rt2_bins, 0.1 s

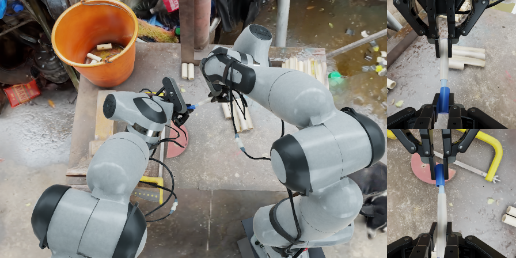R 497 -236 144, -4 36 -93, 100 10 0, 18. L 483 -141 139, 8 -67 -74, -100 -10 -1, 17. Camera 3 -8 1372, 31 -10 -95, -30 -95 0

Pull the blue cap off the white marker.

0 128 129 128 128 128 128 254 128 128 128 128 128 128 254
